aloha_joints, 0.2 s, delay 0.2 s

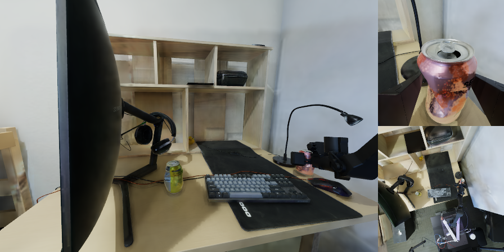R joints -28 136 79 41 0 0, 551 -289 81, 85 -44 -29, -46 -89 0, 62. Camera 77 381 343, 98 -14 -16, -14 -99 0
[-0.484, 2.377, 1.371, 0.712, -0.003, -0.004, 0.72]

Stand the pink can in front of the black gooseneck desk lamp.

[-0.484, 2.376, 1.371, 0.711, -0.002, -0.004, 1.00]
